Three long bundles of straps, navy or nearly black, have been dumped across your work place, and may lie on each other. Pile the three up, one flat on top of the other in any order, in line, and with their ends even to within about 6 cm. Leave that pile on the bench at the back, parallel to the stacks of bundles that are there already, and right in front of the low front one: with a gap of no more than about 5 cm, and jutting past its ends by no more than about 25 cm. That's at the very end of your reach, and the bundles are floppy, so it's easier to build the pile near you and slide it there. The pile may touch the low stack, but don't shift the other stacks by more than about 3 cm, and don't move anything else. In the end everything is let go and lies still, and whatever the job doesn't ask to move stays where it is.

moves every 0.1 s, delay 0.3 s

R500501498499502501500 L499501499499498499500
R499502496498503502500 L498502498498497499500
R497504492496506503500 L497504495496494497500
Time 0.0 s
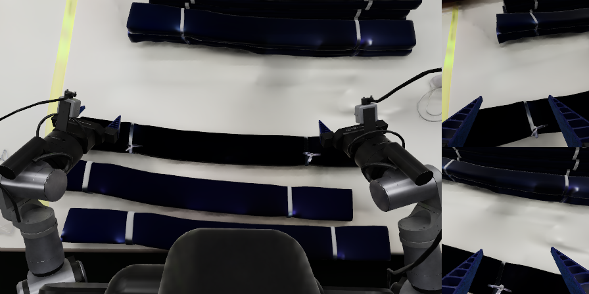C576 R579700323480561577597502523104e604670209 L417698326521559578597500474103e405684215

R498505489495510504500 L496505493495491496500
R495507486493512506500 L494506491493489495500
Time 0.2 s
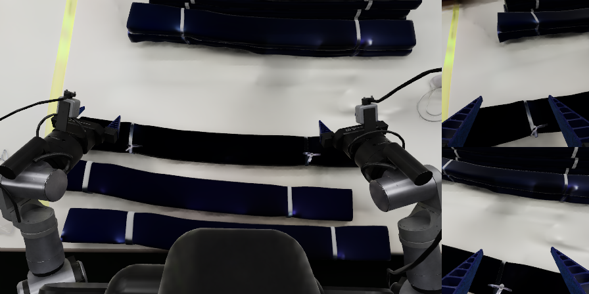C576 R579700323481561577598503522104e604670209 L416699326520560578597499476103e405684215

R494508484492514507500 L493507490492487494500
R494507484492514507500 L492507490492486494500
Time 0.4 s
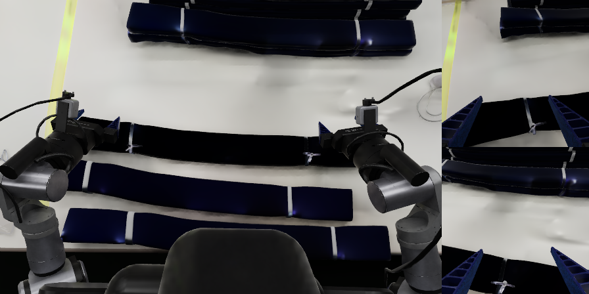C576 R579701321484563576599506516104e603671208 L415700324517562577598496481103e406685215

R493507484492514507500 L493508490492486493500
R494507484492514506500 L493508490491486493500
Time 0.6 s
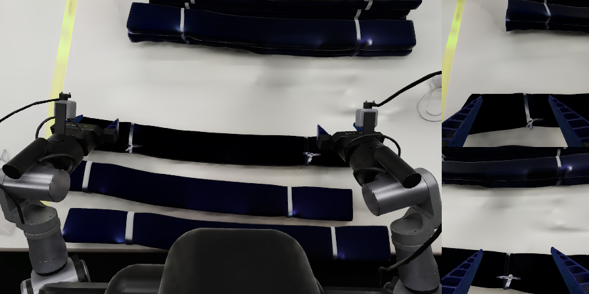C576 R578703318489567573599511505104e601673208 L414702322513566574599491490103e407685216

R494507484492514506500 L492508490491486494500
R494507484492514507500 L492507490492486494500
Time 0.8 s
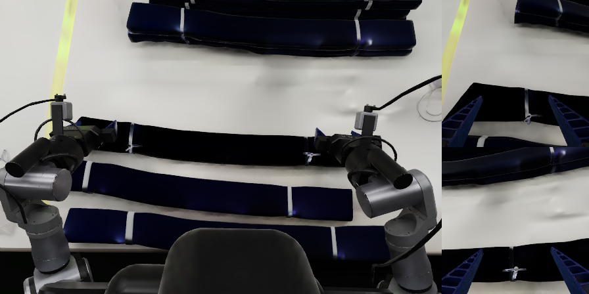C576 R578705314493571570598516493104e600674209 L412704320508570571599486502103e408686217

R494508484492514507500 L492509489491486493500e493496505
R495508484492515507500 L492509489491486493500e489493505
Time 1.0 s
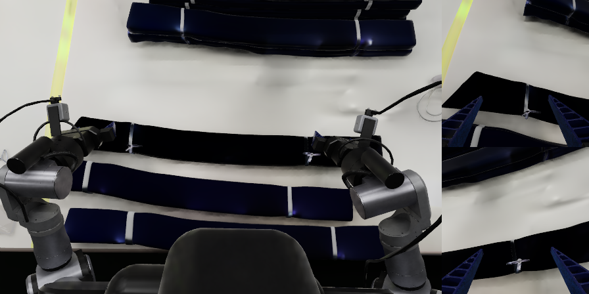C576 R577707310497575566596520481104e598676210 L411705317505574567597482513103e409686218

R494507484492515507500 L491509489491487494500
R494507484492514507500e505496508 L492509489491487494500
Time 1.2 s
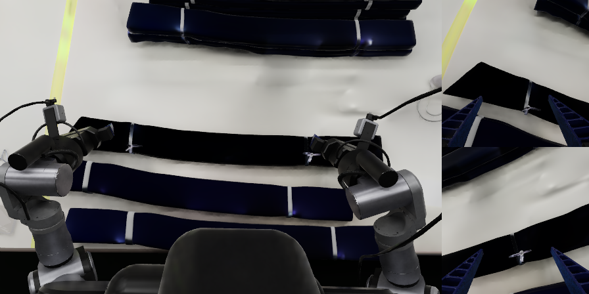C576 R576709307500579561592523470104e596678212 L409707315501578562594479525103e409686220

R495508484492514507500e510491507 L491509490491486494500
R497508483491514506500 L492509490491486494500e484489503
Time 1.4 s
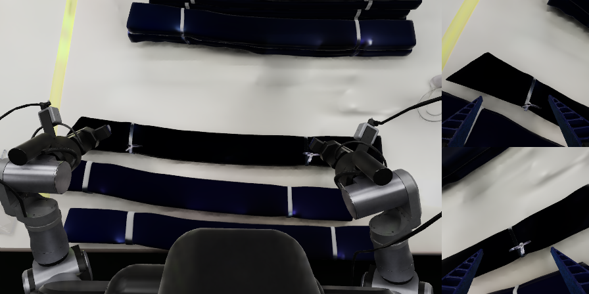C576 R575710303503583556587526458104e594679213 L407709313499582557590476536103e407685221

R495508483491514506500 L492509489491486494500e480487501
R494508484491514507500e505496506 L490511487491487495500
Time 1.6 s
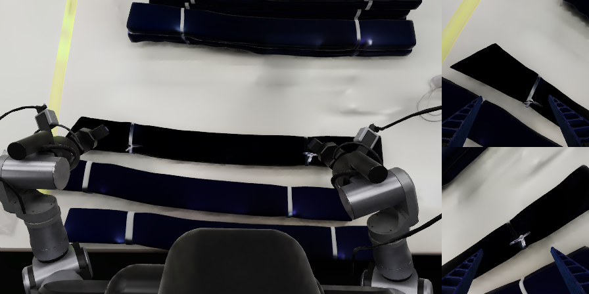C576 R574713299504587550578528444104e595679215 L405712310497587549584475549103e406684223

R495509484491515507500e510492504 L492511488491486493500
R498509484492515506500 L492509489491486493500e488490505
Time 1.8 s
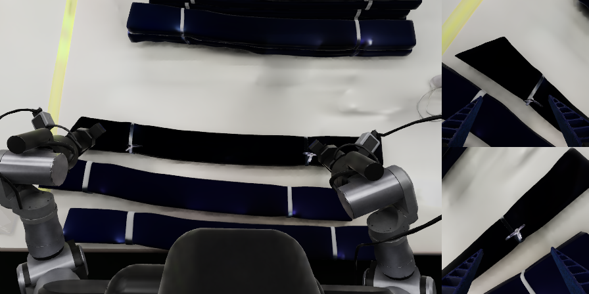C576 R574714296505589545572527437104e596678216 L404713308497589545578474557103e404682224

R496509483492514507500 L493509489491486493500e484487503
R495509482491514507500e505496500 L490510488490486494500
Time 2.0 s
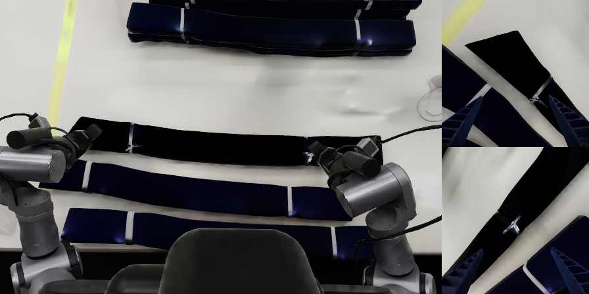C576 R572715293505592538563527427104e596678217 L402715305496592539571475566103e402681225

R496509482491515507500e512490499 L492510487490486493500
R498509482491515506500 L492508489491486494500e486487502
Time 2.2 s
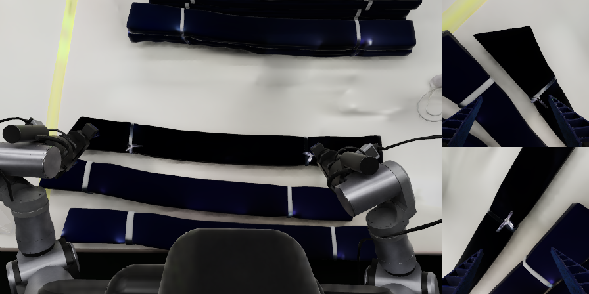C576 R571717289504594533554525420104e596677217 L401717303498595532562476575103e400679226

R497510482491515507500 L491509488491486494500
R496511481491515507500e506495494 L491512487491486494500
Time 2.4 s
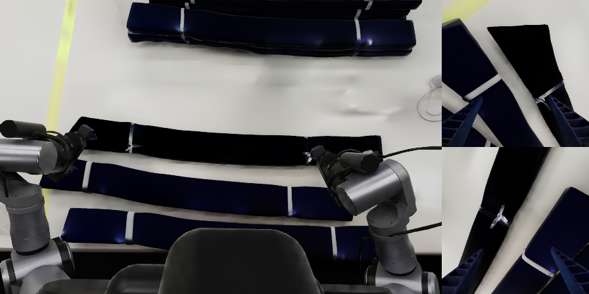C576 R570719286502596526543523413104e597677217 L399719301499597525553479582103e398677226

R496512480491515507500e508494492 L491512487491486493500e490489501
R497512480491513506500 L491511488491487494500e488488500
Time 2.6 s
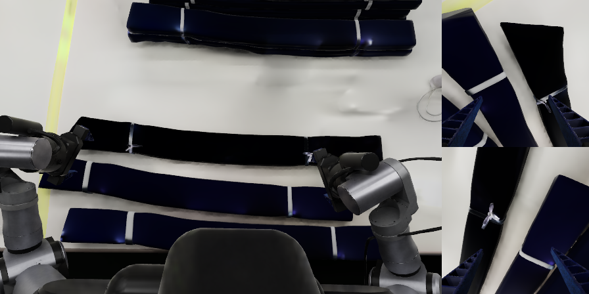C576 R569721282500598520532519407104e598676217 L397720298501598519543482588103e395675227

R497512482492512505500 L490512488492489495500
R497510485494510504500e508492491 L493510490494491496500
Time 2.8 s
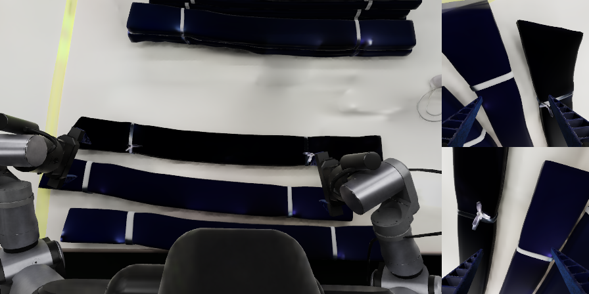C576 R568723279496599514520515403104e599675215 L396723296504599513533486593103e394673227

R498508488495508504500e514487492 L495507493496492497500
R500507489496505502500 L497505495496494497500e488487497
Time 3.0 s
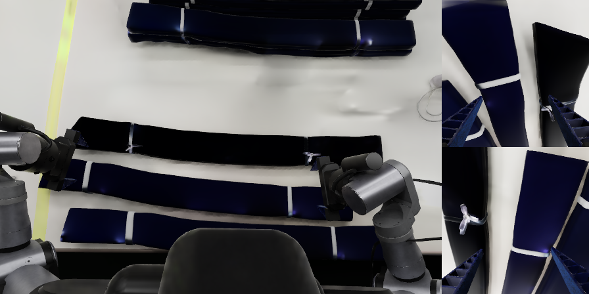C576 R568725275493599509511510401104e600674214 L394725293507599507524491597103e392671227

R499506491497504502500 L498505496497496497500e485483496
R498505493498504502500e511488496 L494505494497497499500
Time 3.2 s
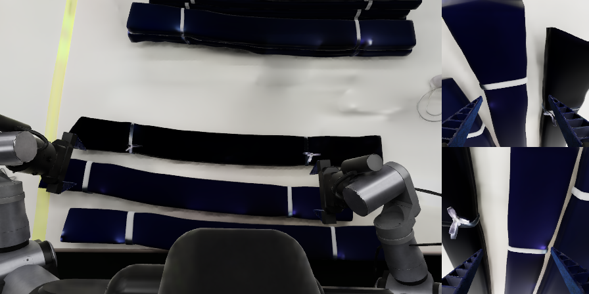C576 R567727273490599506504506400104e601673212 L392727291509599504518494598103e391670227

R498504494498504502500e515483498 L497505494497497499500
R501504494 L498503497498498499500
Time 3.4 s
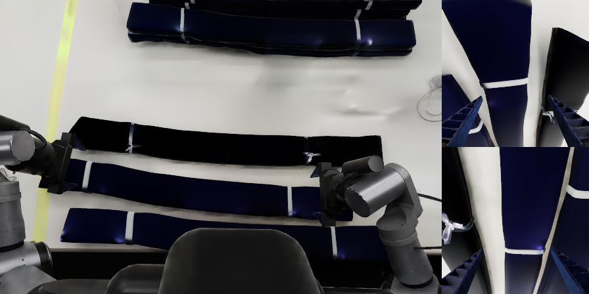C576 R567728271489599504500504400104e602672211 L392728291512599503514496599103e389668227

R500504494498502501500 L498503497499498499500e489486497
R500504494497503501500e510487499 L498503497498497499500e487482496
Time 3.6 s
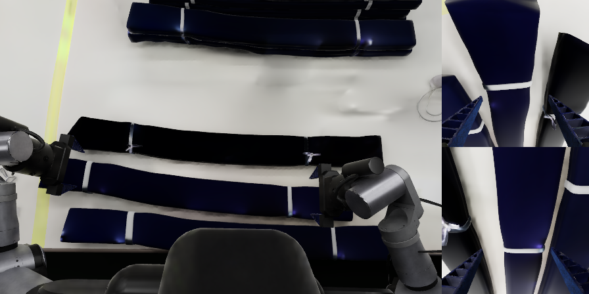C576 R566729270487599504497503400104e604670210 L391729290513599501512498599103e388667227

R499503495498503501500e512484501 L496504494497497500500
R501502497 L499502498
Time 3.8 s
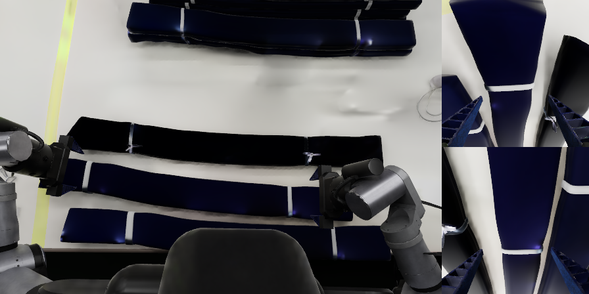C576 R566730269487599502496502400104e606667209 L391729290514599501510498599103e386665226

R500501498
hold
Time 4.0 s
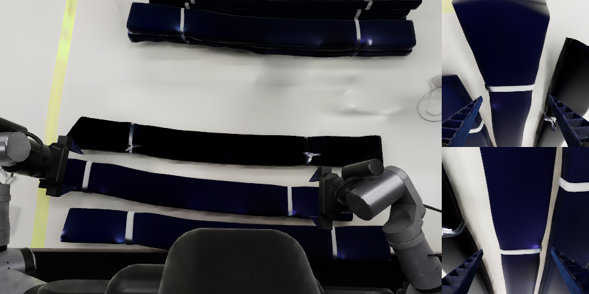C576 R566730268486599501494501400104e607666209 L390730289514599499508500600103e385663226

hold
hold
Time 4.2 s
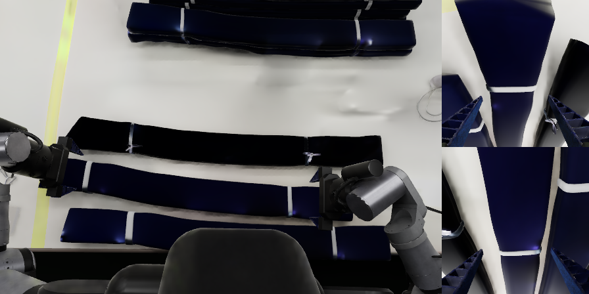C576 R566730268486599501493500400104e609664209 L390730288514599498508501600103e385662226

R500502498 L500502500
R500504498 L500504499500501500500
R500507498 L500507497
R500509499e504494501 L500509496500501500500e493491495
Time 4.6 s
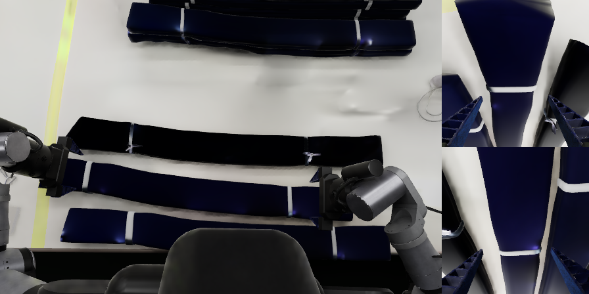C576 R566730268486599501493500400104e609664209 L390730288514599498507501600103e385662226

R500510498499499500500e505493501 L500510495e492489494
R502509497 L497510494499502501500
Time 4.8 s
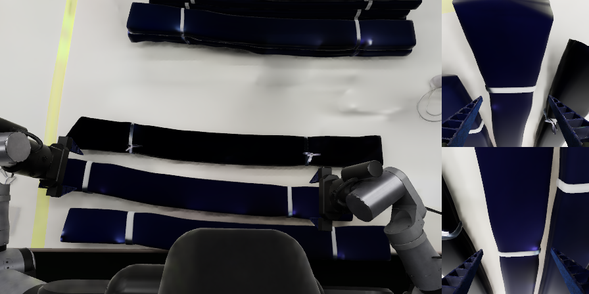C576 R566732267486599501493500400104e609664209 L390731288514599499508500600103e384662226

R500508499 L500510495
R500509499 L499510496
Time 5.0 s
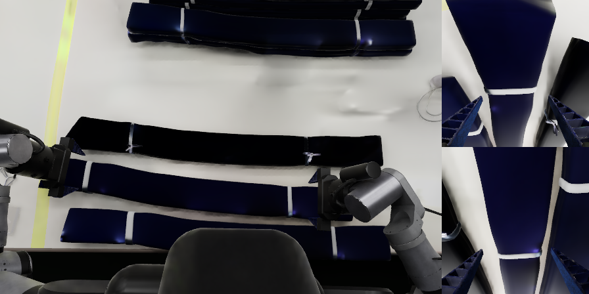C576 R566733267486599501493500400104e609663209 L390733288515599499509499600103e384661225

R500510499 L500510496500501501500
R500510499 L500510497e498498498
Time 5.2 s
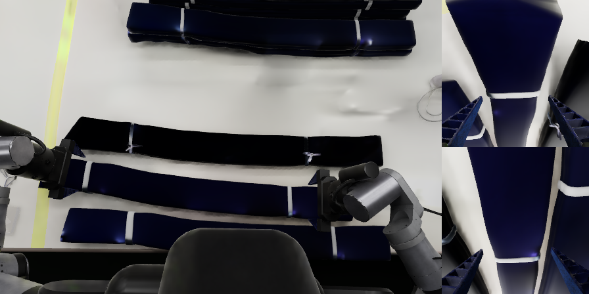C576 R566735267487599500494499400104e609663209 L390735287514599499511500599103e383660225

R500509500500500499500 L501510499e498498499
R499509499 L499510498500500501500
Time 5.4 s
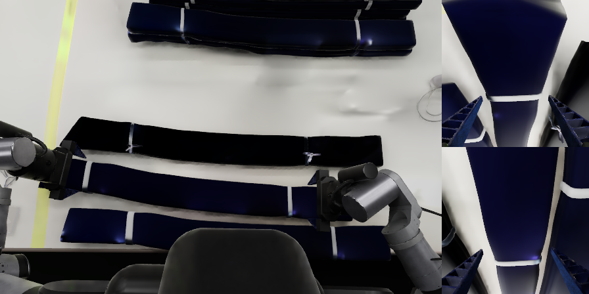C576 R566737266486599500494499400104e609663209 L390736287514599499511500599103e383660224

R499509500500499499500 L499510499500500502500
R499509501 L500510499
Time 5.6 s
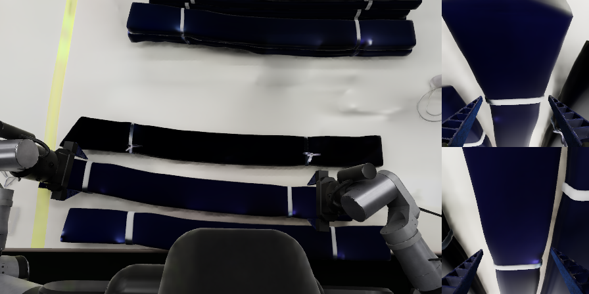C576 R566739266487599500494499400104e609664209 L390738287513599499511500599103e383660224

R499509502500500499500 L501510499
R499508501 L500509500500500501500
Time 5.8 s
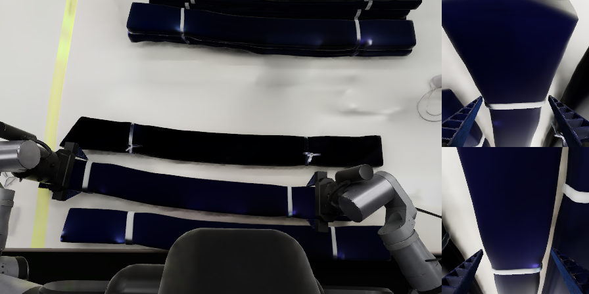C576 R566740266488599500495499400104e608665209 L390740287512599499511500599103e383660224

R499505501 L500506500
R500505501500500499500 L501505500
